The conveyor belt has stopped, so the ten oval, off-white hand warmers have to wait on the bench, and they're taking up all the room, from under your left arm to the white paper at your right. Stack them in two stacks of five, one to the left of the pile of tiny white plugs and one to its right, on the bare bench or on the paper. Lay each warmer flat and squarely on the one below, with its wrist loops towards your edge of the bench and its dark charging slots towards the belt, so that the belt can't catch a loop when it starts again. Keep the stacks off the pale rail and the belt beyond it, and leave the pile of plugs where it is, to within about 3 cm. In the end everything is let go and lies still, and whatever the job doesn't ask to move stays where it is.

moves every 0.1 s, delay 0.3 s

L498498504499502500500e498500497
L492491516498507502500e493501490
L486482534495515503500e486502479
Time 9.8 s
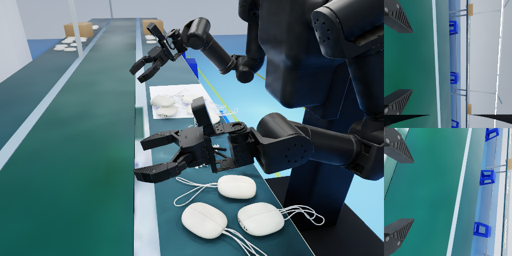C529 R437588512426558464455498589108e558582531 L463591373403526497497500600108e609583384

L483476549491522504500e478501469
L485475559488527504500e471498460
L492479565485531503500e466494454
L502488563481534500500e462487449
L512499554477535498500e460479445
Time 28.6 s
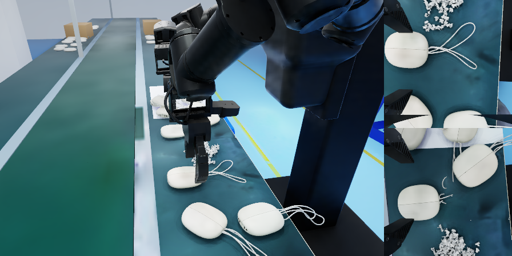C529 R482615476501600499506499400108e509536556 L503617392499600501521501402108e534501338

R490496534499512498500 L526497480500497500500
R491498535500512498500 L526499480500497499500
R492499534500512499500 L525499481500497499500
R492500535500512499500 L526500479500497500500
R493500534500512498500 L525500482501497500500
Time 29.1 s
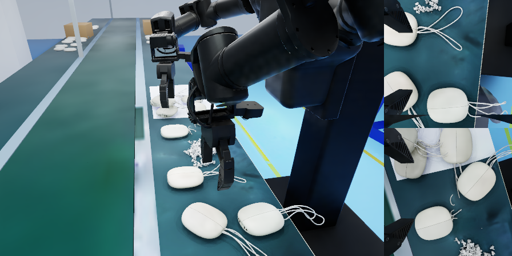C529 R477610493504600497485497401108e517528567 L515614381499600501527501404108e552503326

R492500534500512498500 L525501483501497499500
R492501535500512498500 L524502481500497500500
R493501532499511499500 L522502483e551536497
R496501520500506499500 L513501493501498500500
R497501517500505499500 L509501493
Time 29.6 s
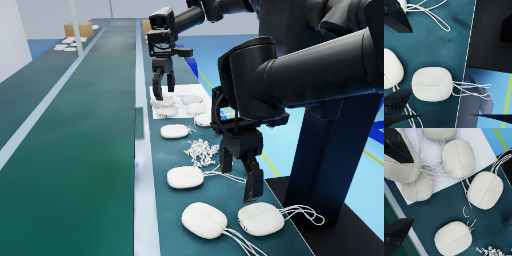C529 R473610509506600495465497407108e525523573 L528614370500600500532500405108e573511320

R497501515499505499500 L511502490500499500500
R497501518500506499500 L509502492
R497501513500505499500 L506501493500498500500
R498501511500504500500 L506501493
R498501509 L506501494
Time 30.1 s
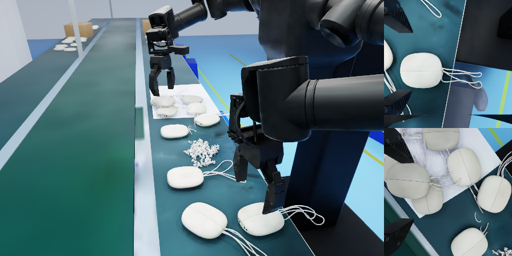C529 R471610520506600493453497412108e529520576 L536615365500600500534500406108e591524320

R499500509500502499500 L505501495
R499500508500503499500 L504501495500499500500
R498501509500503500500 L505501495
R499501507 L504501495
R500501504 L502501497
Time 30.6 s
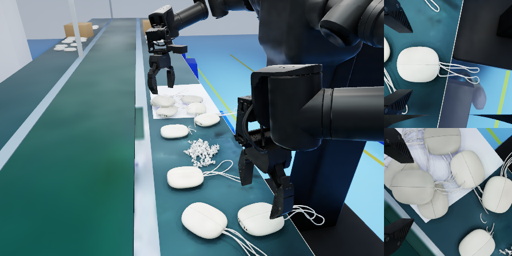C529 R470610524506599492449496414108e530519577 L539616362500600500535500406108e598529322

hold
hold
hold
hold
R501510501503500502500 L501509500
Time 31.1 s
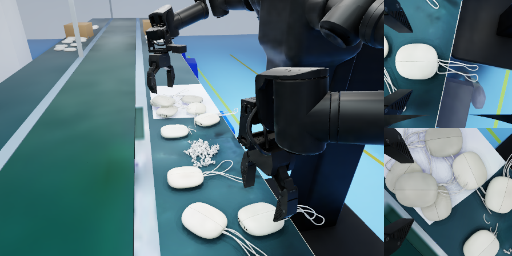C529 R469610526506599492447496415108e531518577 L540616361500600500536500407108e600530322

R500519501507500504500 L501518501500501500500
R503523499505500502493 L503522502501501500493
R503522497501499500493 L502522501500500500493
R502518501500500500494 L502517500500500499494
R501513501 L502511500
R501507501500500500472 L500506500500500500472
R501504500500500500473 L500503501500500500473e494493498
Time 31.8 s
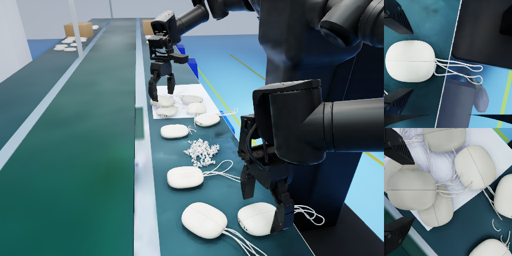C529 R469618526502600498447499415103e530520577 L540625361500600501535501406103e597529322

R500502501500500500478 L500501501500500500477e495493498
R500501500500500500486 L500500500500500500487
R501493495501498500486 L496491503500501500486
R502484491501497500486 L491483507500501500486
R501480478499493501490 L481478514500502501490
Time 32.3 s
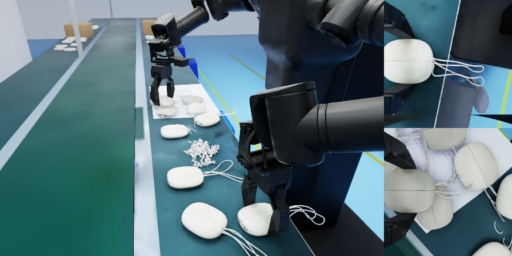C529 R469621527502600497447499415088e530521576 L540627361500600501535501406088e594526320

R501482471500490501490 L475478517500503501490
R503486469500490501490 L478481516500503501490
R502491467499489501490 L478487517500503500490
R502495467500488501490 L473491522500504500490
R503496467500489501490 L474494519499504501490
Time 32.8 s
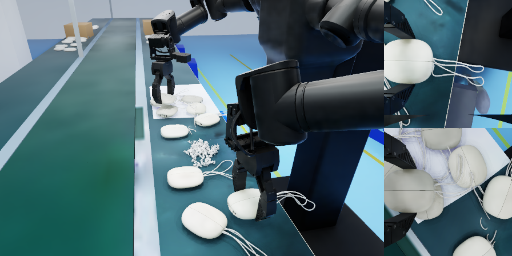C529 R471615518503600499456500410088e528522575 L533619366500600501533500406088e583518319

R504497466499489501490 L475497519500503500490e458486511
R504498465500488501490 L473499522500503500490
R504498467500489501490 L472499521500503501490
R504498467499489501490 L474500522500503500490
R504498467500488501490 L471500523500503500490
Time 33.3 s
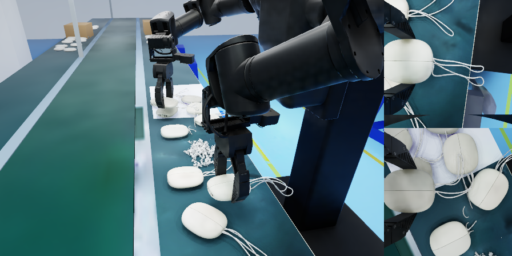C529 R474613502502600500474500403088e521527570 L520615376500600500528500404088e560506323

R504498468500489501490 L472500522501503500490
R504499467500489501490 L473501522501503500490
R504500468500489501490 L473501523500503500490
R504499469499489501490 L475500522501503501490e476505518
R501499482500494501490 L485500515e488506509
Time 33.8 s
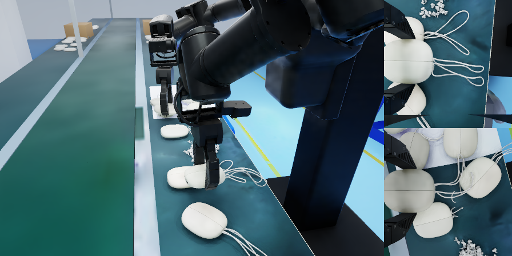C529 R477613486502600500494500400088e513532561 L507615386501600500523500403088e542502332

R500500486500495501490 L489501513501501500490
R500502486500495501490 L488501514500502499490
R501502485500495501490 L487500513
R500501488500496501490 L490500511
R500500490500497501490e492494492 L492501510501501500490
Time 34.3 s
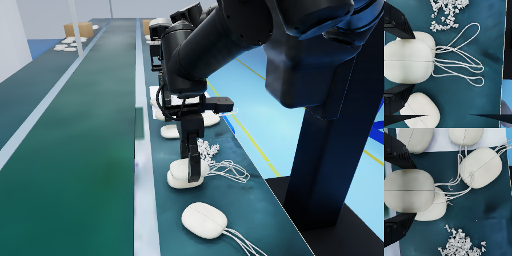C529 R479614474501600500509500400088e507536553 L497615393500600500520500402088e532502339

R499500492500497501490e492492493 L494501510
R499499493500497501490 L494501510
R499500493500497500490 L495500510501501500490
R500500493 L495500509
R499500494500498500490 L496500508
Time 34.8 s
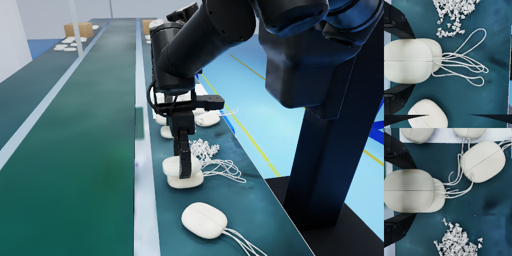C529 R480615469500600500515500401088e504535548 L492615396500600499519499402088e528502344

R499499497 L498501507
R499498499 L500501506
R499498499 L500501506
R499498499 L500500505
R499498499 L500500505
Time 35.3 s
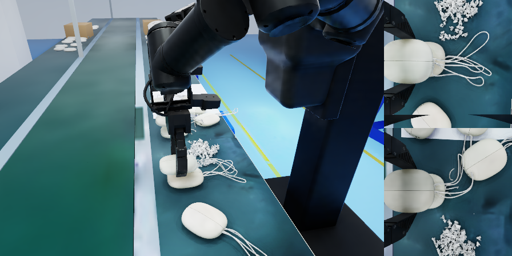C529 R480616467500600500517500402088e502536546 L491615397500600499518499402088e527502345

L500500504
L501500503
L500500501
hold
hold
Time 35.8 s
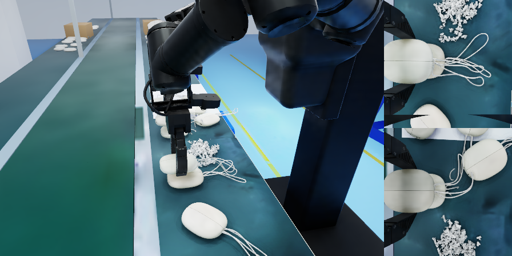C529 R480615467500600500517500402088e502536546 L491615398500600500518500402088e526503345

R507504502 L507504502502501500490
R514508503501501499490 L514507503503501501490
R513512504 L514510502
R508512503 L510511501501500499490
R504509503 L505509500
R502507502 L502507498
R501505502500500499520e498496500 L500504498500500500520
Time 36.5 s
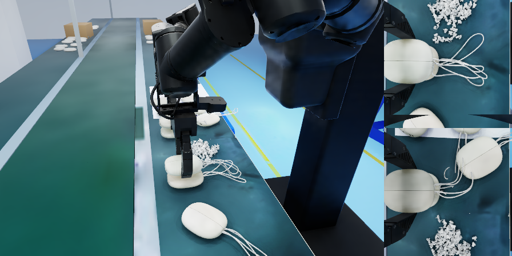C529 R483618467501600501517501401088e503537547 L494617400499600503517503401088e528504343

R501504501500500499520e497495500 L500503498500500500520
R499502502501500500517 L500502498500500500517
R499502502500500500508 L501501498499500500509
R499492506 L502493494499502500500
R497482511 L503484491499505500500
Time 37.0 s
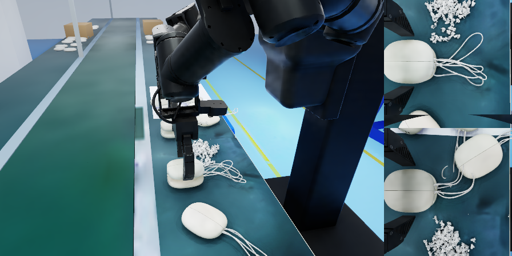C529 R484620467502600501517500401103e503536547 L495619400500600504517504402102e528505343

R493481522500498501500 L503480485499508501500
R491485530500497501500 L505481481499510501500
R490488531501498500500 L505484482500509501500
R490493532500498500500 L504489483500509501500e513497489
R489498535500498501500 L506493481499510501500
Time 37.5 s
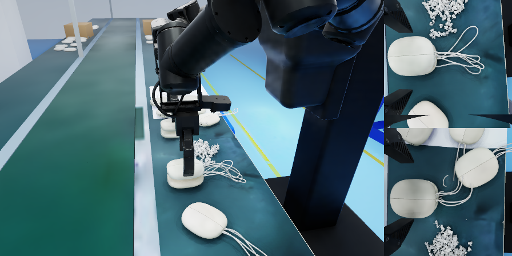C529 R483614473502600500520500402108e504532551 L496614396500600503508503400108e531502341

R489500536501498501500 L505495483500510501500
R490500535500498501500 L505496484500510501500
R489500537500498501500 L505498481499510501500
R489501536501498500500 L506499482499509500500
R489501535501498500500 L506499483500509500500
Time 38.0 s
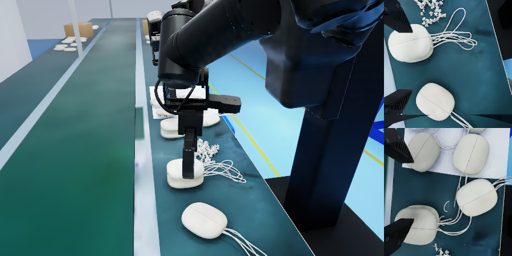C529 R478611491501600500526499403108e510527560 L499609386498600503487503401108e537500336

R489500537500497501500 L505500481500510501500
R490500536 L505500482500509501500
R490500536501498500500 L506500484500510501500
R490501536501497500500 L506500483500511501500
R490500535500498500500 L506500484500509501500
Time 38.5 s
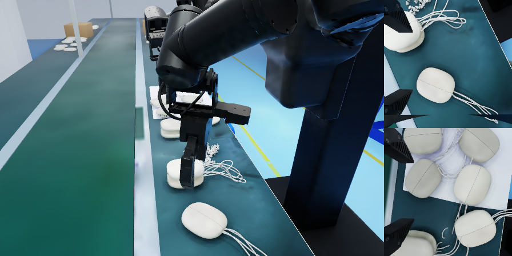C529 R473611508500600500531500405108e514523565 L502609376497600503470502405108e542500332

R491501536500498500500 L505502484500509501500e513509491
R490502536501498501500 L505504484500510501500e513511491
R492502533501498500500 L506506487500509501500
R496501521 L504504493500506500500
R497505516 L504505494501504500500
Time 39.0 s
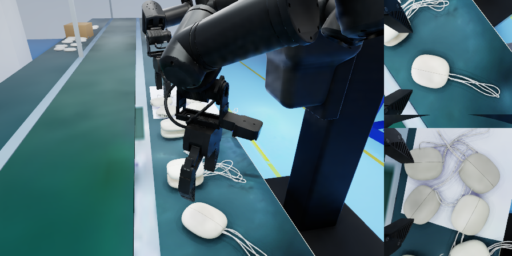C529 R469612524500600500536500407108e516522567 L504610368496600503454501411108e548502328

R498508516500499500500 L503507492500505500500
R499508516 L505507493500505500500
R499506514 L503506495500504500500
R500506512e500493502 L503505495
R500505510500499499500e500492502 L503504496500502500500
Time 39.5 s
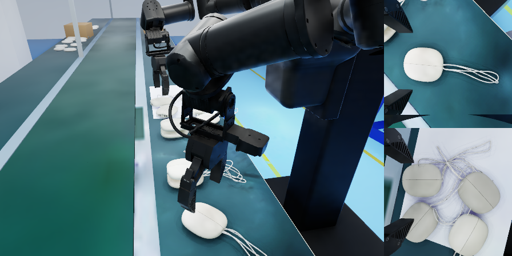C529 R466613533499600500539500408108e517521568 L506613363496600503444500417108e552504326

R498503510 L503504496500503500500
R499503509 L503504497
R500504509 L503504497500502500500
R501503508 L503504497
R502502506 L504503498
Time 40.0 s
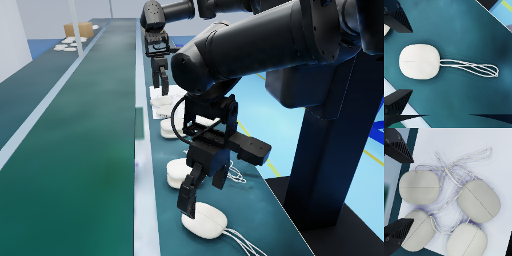C529 R465616537500600499540499408108e517520569 L506615361495600504440500420108e553506325

R502502504 L502501499
R502502503 L502501500
R502502503
R501501502
R501501502
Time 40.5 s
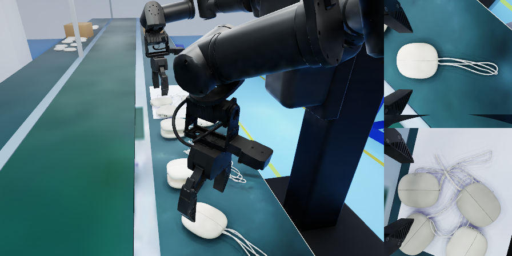C529 R465616539500600499540499408108e517520569 L507616360495600504439500421108e554506325

hold
hold
hold
hold
R496509498501501501500 L500509500498501497500
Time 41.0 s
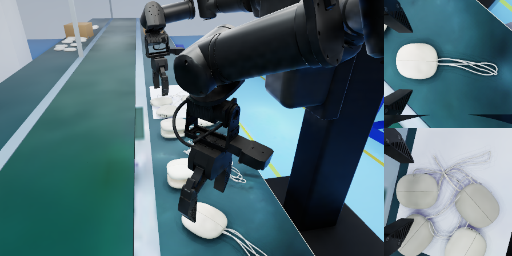C529 R465617540500600500540500408108e517520569 L507616360495600504439500421108e554506325

R492518497 L501519501496501494500
R496523496500501499493 L500523500497500496493
R499523498500501499493 L500523499499499499493
R501518499500500500494 L500517499500499500494
R502512499 L500512499
R501506499500500500472 L499506499500500500472
R500503499500500500473e497495499 L499503500500500500473
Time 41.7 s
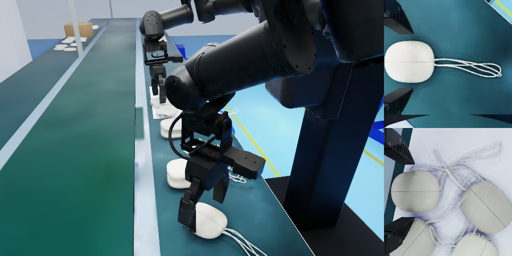C529 R463626539499600500538501408102e515523566 L508626360500600500439500421102e547509328

R500502499500500500478e497494499 L497501500500500500477
R499500500500499500486 L499500501500500500487
R499488498500500500486 L497492505500497500486
R500477496500500500486 L495484509500494500486
R499460486499501501490 L487472515500491501490
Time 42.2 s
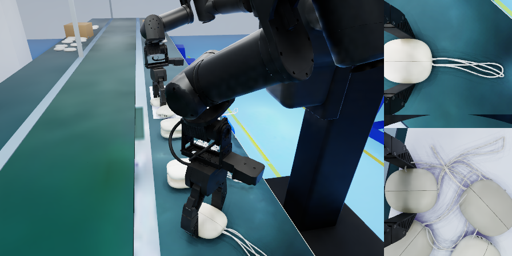C529 R463628539500600500538500408088e515522566 L508627360501600500439500421088e546509329

R500450480 L484465520500488502490
R500461472499502501490 L483470519499488502490
R501477470500503501490 L485478516499490502490
R505485468500502500490 L488482514500491501490
R503490479 L492489508500494501490
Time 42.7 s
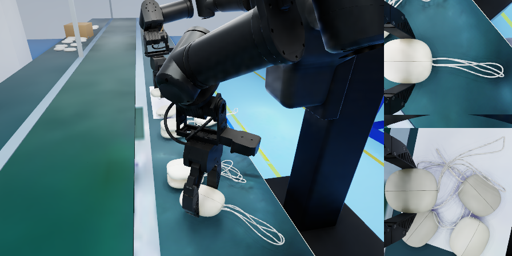C529 R465611532500600500536500407088e515518567 L505615369502600501454501411088e543505331

R503495477499501501490 L491491508499494501490
R505496470500503501490 L492491513500491500490
R508495463500502500490 L489489515500490501490e495499504
R504497476 L492493508499494501490e498501501
R504498475499501500490 L492495511500494501490
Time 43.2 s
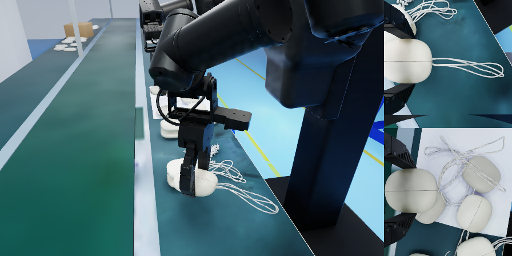C529 R467607518500600501531501405088e514517566 L502609376501600501467501405088e540502333

R505498469500503500490 L491495514500492501490
R508498461499502500490 L490495516500491501490
R505499475 L493496510500494501490
R505500476500501500490 L494498509500494500490
R506501470500502500490 L493498514500491500490
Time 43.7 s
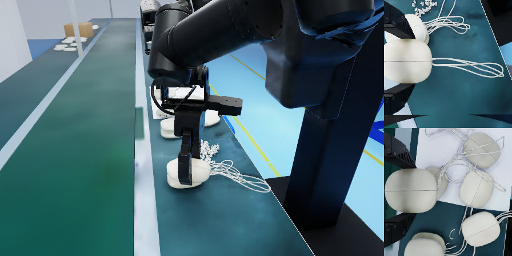C529 R470606505500600501527501404088e511518564 L499607381501600500480501402088e538501335

R510500461499502499490 L491499516500490501490
R507500476 L494499510500495500490
R506501476500501500490 L495500511500495500490
R506502470 L492500514500491501490
R510501464499501499490 L492500516500491501490
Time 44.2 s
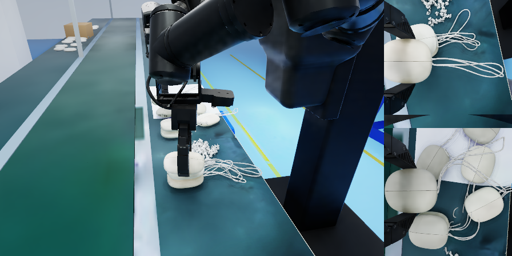C529 R472606490500600500524500403088e506519559 L496606387501600501494501400088e535501337

R507501476 L495500512500495500490
R505501481500501500490 L495501510500496500490
R504502481 L494501509500495500490
R505502481500501500490 L494500508500495501490
R504501485 L495500507500496501490e498505501
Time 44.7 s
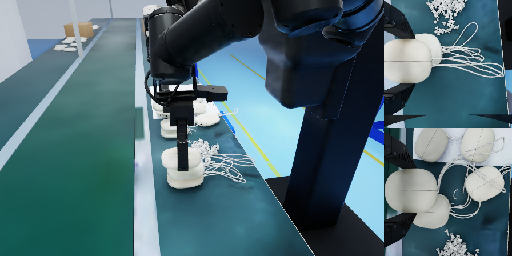C529 R475607478500600500520500402088e502521553 L493607393501600500506500400088e532502340

R504501488 L497500507
R503501490 L497500506501498500490
R503501491500501500490 L496499504
R502500492 L496499504500498501490
R503500492 L496499505500497501490
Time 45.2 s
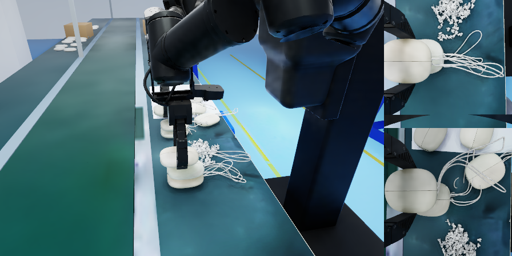C529 R476608470499600500519500402088e500523549 L492608397501600500513500401088e530503341

R502500492 L497499505
R502500494 L498499504
R501500497 L498499502
L498498501
L498498501
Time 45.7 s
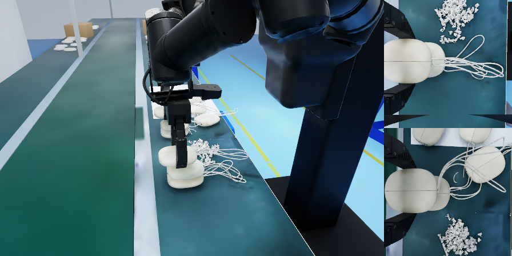C529 R477608467499600500518500402088e498524546 L491608398500600500517500401088e529504342

L498498501
L498499501
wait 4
R508504501499501500490 L509503502499500500490
R517508502498501499490 L517507503497500500490
R516511503 L518510503
R509511502499500500490 L512512502
R503508501 L506509500
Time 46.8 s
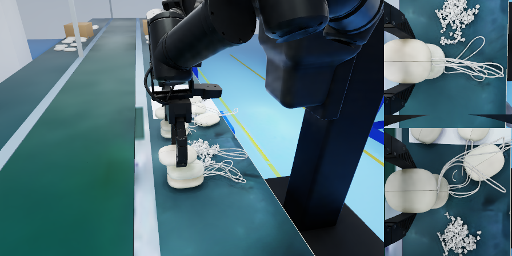C529 R479609466499600499517499401088e499524547 L492608399499600499517499401088e529504342

R502506502 L504507500
R500504501500500500520 L503505500499500500520
R500503501500500500520 L503504499499500500520
R500502501500499500517 L503502500500501499517
R501501501500499500508 L503502499500501499509
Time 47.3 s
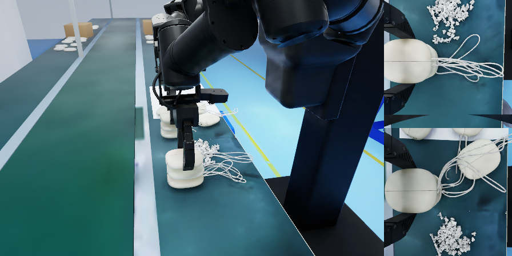C529 R482613467500600498517498401089e500526549 L495612400499600498517498401089e529505342

R502491505500501500500 L503494497
R503481508 L503485495
R502478519500504501500 L502477492
R504481528500507501500 L501473490
R506485531500507500500 L501473490
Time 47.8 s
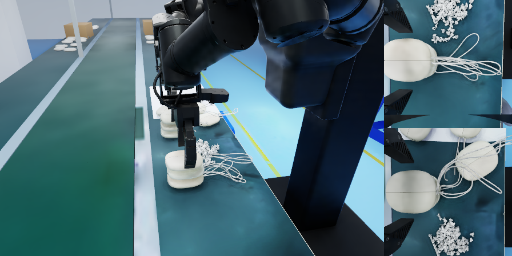C529 R483611468500600498517498401108e502525551 L496611399500600497517497401108e530505341

R507491532500507500500 L502475488e516496487
R507496535500508500500 L503477485e518498486
R508499535500508500500 L503478485
R508500535501508500500 L503480482
R509500536501508500500 L503482479
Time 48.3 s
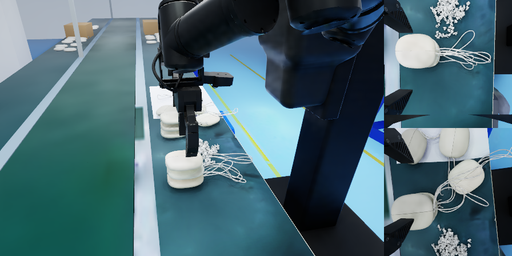C529 R486604482500600498505498400108e511520563 L497598393500600497516497401108e537500336

R509501536500507500500 L504484477
R509501536500507500500 L504488475
R509501537501508500500 L504491473
R510501536501508500500 L505493473
R510501536501508500500 L505495472
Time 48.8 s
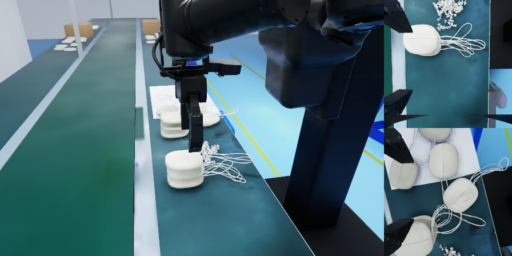C529 R490603500499600498491498400108e527516575 L499589383500600497516497401108e546499330

R510501537500508500500 L505496471
R510501536500508499500 L505497471e518511491
R510501537501508499500 L505498472e517512492
R509501536501508500500 L504499473
R509502537501508500500 L504499472
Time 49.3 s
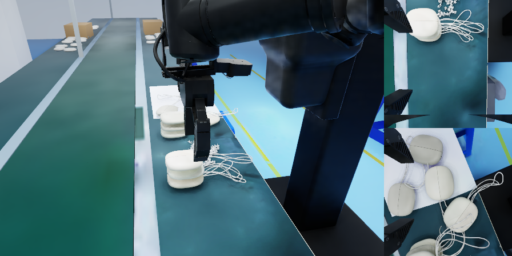C529 R494603518499600499477499403108e543511582 L501585369500600497516497401108e556501325

R510505536500508499500 L504499471
R509509536501508499500 L505500471
R509509533501507500500e517488500 L505501474
R507506520500504500500e510490500 L503501483
R505511513 L503500487
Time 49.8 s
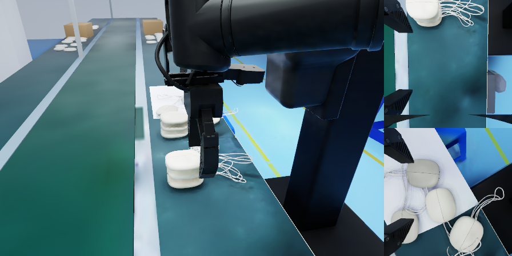C529 R498604536499600499464499407108e557507585 L504585355500600497516497401108e563505322

R503516508501501499500 L504500486
R504516507501502499500 L503501486
R503513505 L502501489
R503511504 L502501491
R502509503 L502500492
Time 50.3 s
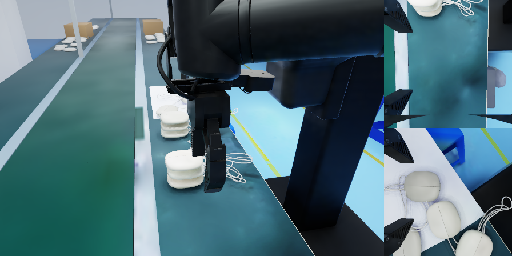C529 R500610544499600500458500409108e561504585 L505585346500600497516497401108e566506321

R502508503 L502500493
R502508503500501500500 L502501493
R502508503 L502501493
R502507503 L502500494
R502504502 L501500497
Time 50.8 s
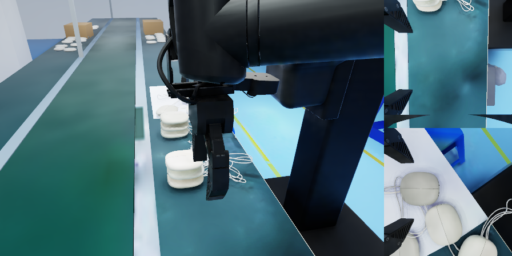C529 R500614545499600500457500410108e560505585 L506585342500600497516497401108e568506321

R502502501
hold
hold
R502509501500501500500
R503518501
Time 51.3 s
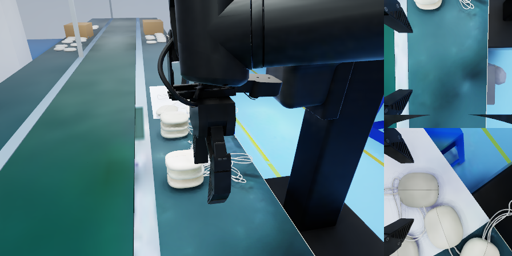C529 R501616546499600500457500410108e559505585 L506585341500600497516497401108e568507320

R504523501500501499493
R503523500500500499493
R502517500500500499494
R502512500
R500507501500500500472
R501504500500500500473
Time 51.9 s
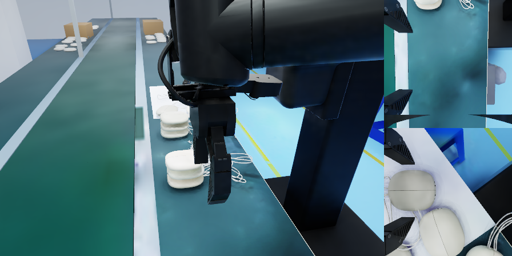C529 R501625546499600500456500410103e556507585 L506585341500600497516497401108e568507320

R500501500500500500478
R500500500500500500486
R500489497500502500486
R500477495500504500486
R495463488500510501490
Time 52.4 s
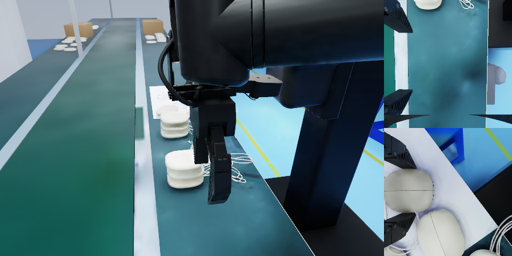C529 R501628547500600500455500411088e555508584 L506585341500600497516497401108e568507320

R493455482500516501490
R493462477499518501490
R494472477500518502490
R495479476500518501490
R496482475499519501490
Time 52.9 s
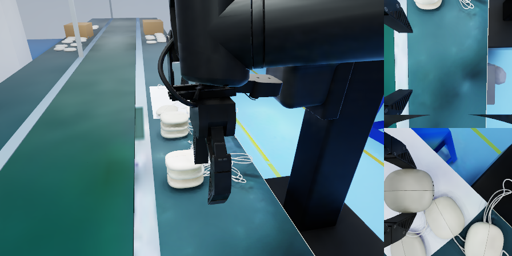C529 R501613541501600501439501421088e561505585 L506585341500600497516497401108e568507320

R495485475499519501490
R496487475499518501490
R496490475500517501490
R497492475500518500490
R498495473499518500490
